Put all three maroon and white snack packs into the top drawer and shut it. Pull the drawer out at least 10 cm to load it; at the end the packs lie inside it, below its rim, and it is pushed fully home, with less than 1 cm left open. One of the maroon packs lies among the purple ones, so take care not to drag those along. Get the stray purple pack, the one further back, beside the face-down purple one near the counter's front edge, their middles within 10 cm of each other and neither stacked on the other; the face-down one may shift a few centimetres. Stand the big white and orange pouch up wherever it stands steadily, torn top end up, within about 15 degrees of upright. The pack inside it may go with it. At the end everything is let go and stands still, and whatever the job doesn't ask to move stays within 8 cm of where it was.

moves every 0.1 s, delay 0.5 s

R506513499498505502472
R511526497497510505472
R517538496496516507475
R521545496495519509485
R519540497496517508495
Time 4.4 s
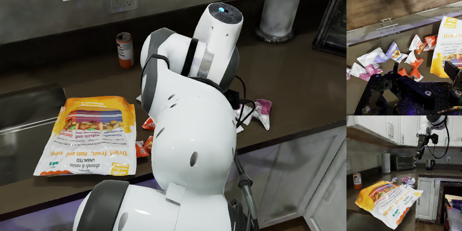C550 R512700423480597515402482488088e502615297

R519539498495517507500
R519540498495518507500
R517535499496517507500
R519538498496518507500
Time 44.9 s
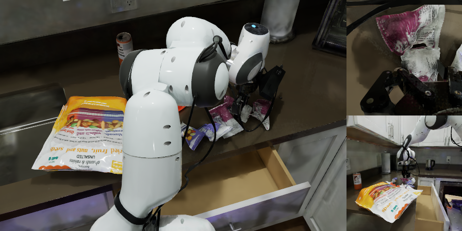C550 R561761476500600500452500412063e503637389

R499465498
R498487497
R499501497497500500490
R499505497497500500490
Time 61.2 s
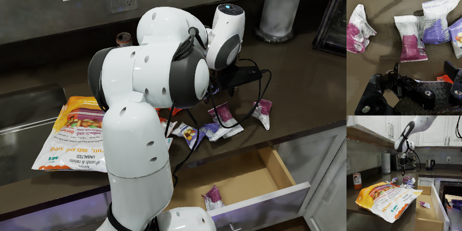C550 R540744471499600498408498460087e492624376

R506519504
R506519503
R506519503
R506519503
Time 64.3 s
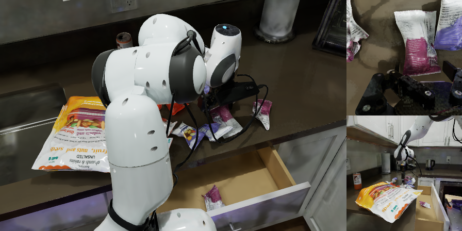C550 R542760472501600499408500460079e492631384

hold
R505499503
R509498506
R512492508
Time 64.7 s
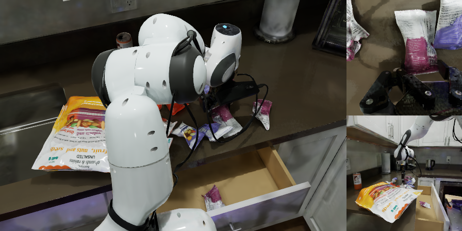C550 R541759472501600500408500460066e492630383

R514485510
R512470509
R509457507
R506445505
R503437503
R501452501
R500470500
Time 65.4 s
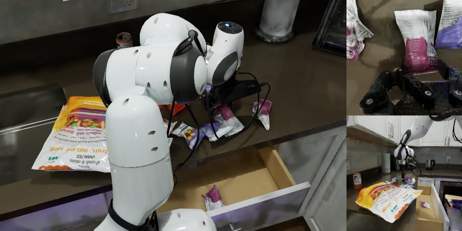C550 R543757473500600500408500461066e493630383

R500488499498502499490
R502499499498503498490
R503502500498503497490
R503502501498502498490
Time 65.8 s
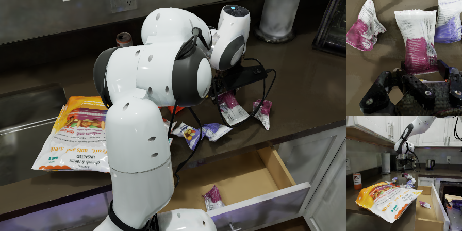C550 R545743474499600500409500459066e494626379

R502502501
R502501502
R503500503
R503499503
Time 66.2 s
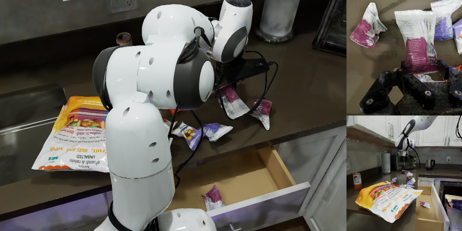C550 R544738474499600501409499459066e495624375

R502499503
R501499502
hold
hold
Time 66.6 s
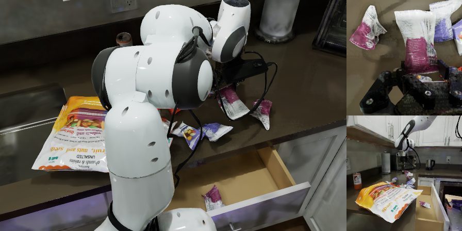C550 R544738473500600499408499461066e494624376

hold
hold
R502500485501501500490
R505500470
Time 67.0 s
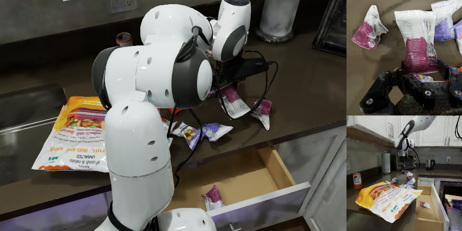C550 R545738474500600499408500461066e494624376

R504500469501502500490
R502498461503502501490
R499496456505502502490
R498496449505502502490
R497496444506503502490
R495495442506503502490
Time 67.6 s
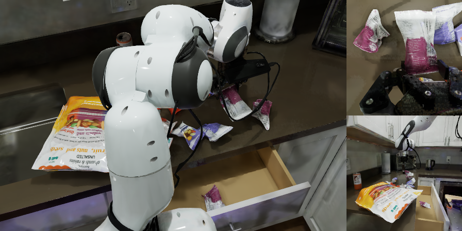C550 R547739471501600497408500461066e494624376

R493496443506503503490
R492496444506502503490
R491497445507502503490
R492497446507502503490
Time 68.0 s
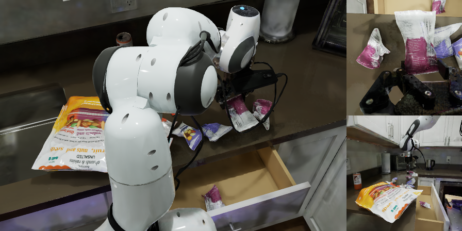C550 R551739461501600498407500464066e496620369

R490506449507503503490
R490514452508503503490
R491520457508503503490
R490530469507503503490
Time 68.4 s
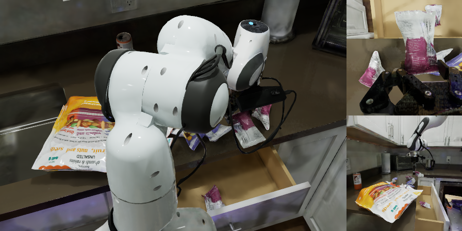C550 R554739445501600499405500468066e499614357

R489538481507502502490
R489543490507501502490
R493549496505501501490
R496553498504500499490
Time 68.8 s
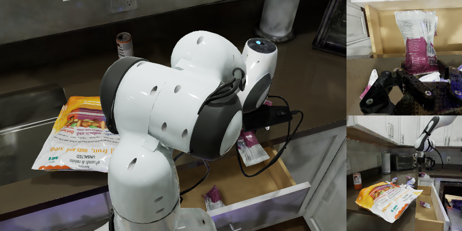C550 R556741431500600501404500471065e503611346

R498555501503500498490
R501557499501499497490
R505556498500499497490
R508554499500498497490
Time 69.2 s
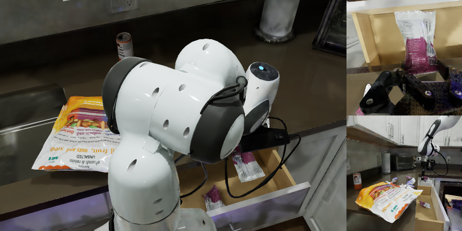C550 R554751425496600507403497476065e503611348

R509553500501498497490
R509553500501498497490
R509549500501499497490
R509537500500499497490
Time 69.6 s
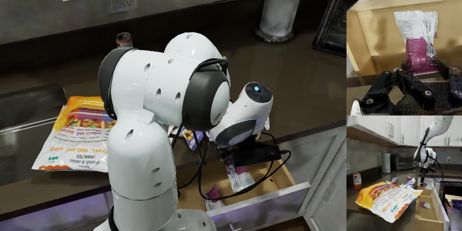C550 R551766425494599509402497478065e500617363

R508531500501499497490
R508526500501499497490
R507523499502499497490
R507520498501499497490
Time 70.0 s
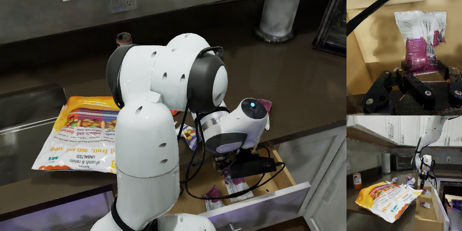C550 R551781426495599509403497478065e501625376

R507517497501499497490
R507513497501499497490
R507511496501499497490
R507510496501499497490
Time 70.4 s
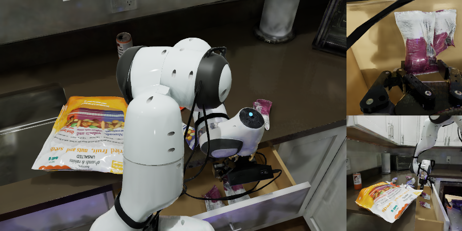C550 R551791426495600508403497478065e504632384

R507509495501499497490
R506509495501499497490
R506506495501499497490
R506504495501499497490
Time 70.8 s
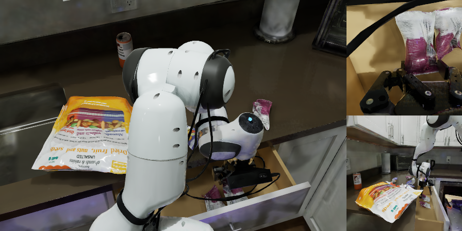C550 R551796427494599508403496477065e506636388

R506501495501499497490
R506499495501500497490
R506499494501500497490
R506499494501500497490
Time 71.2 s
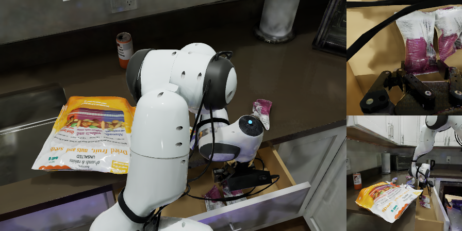C550 R551799427494599509403496477065e507638389

R504499494
R502499494
R500499495
R498499496
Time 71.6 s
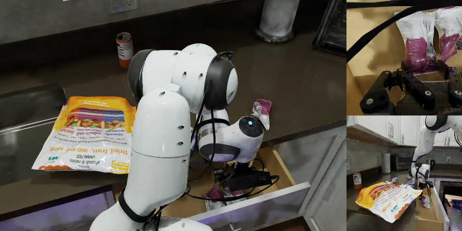C550 R551800427494599509403497477065e508639390

R498498497
R498498499
R499498500
R499497500
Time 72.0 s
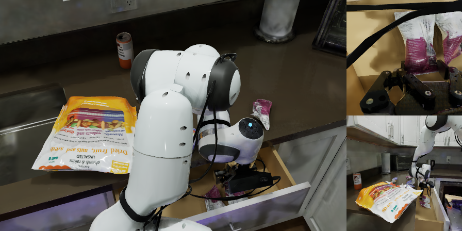C550 R553800426497599510403499477065e509639390

R499497500
R499497500
R499497500
R499497501
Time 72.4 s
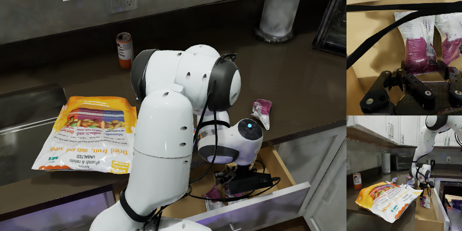C550 R553800426497600509403499477065e509639389

R499498500
hold
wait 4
R500500501500499500522
R500500501500499500522
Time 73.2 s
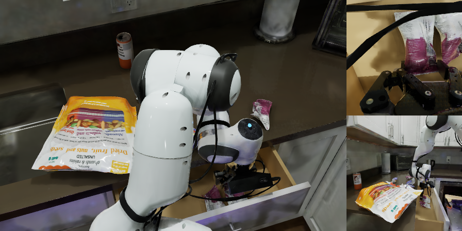C550 R553800426497599510403499477065e509639389

R500500501500500500522
R500500501500500500515
R500484501500500500506
R500468500
R500447500
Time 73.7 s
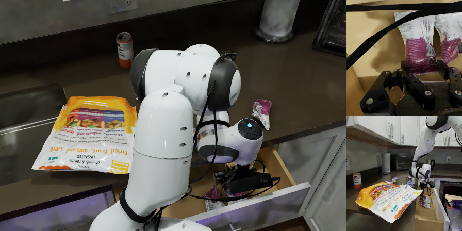C550 R553800425497599510403499477069e509638389

R497432498
R493423497
R490419495500502503500
R489420493499506503500
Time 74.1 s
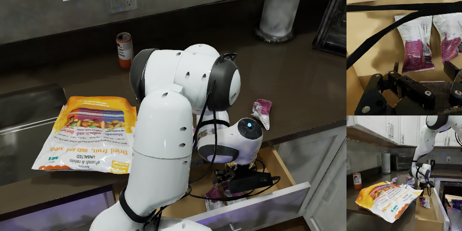C550 R553798426497599510403500476087e508637388

R489421492499509503500
R489423493498513503500
R490424494498515504500
R498430507498517504500
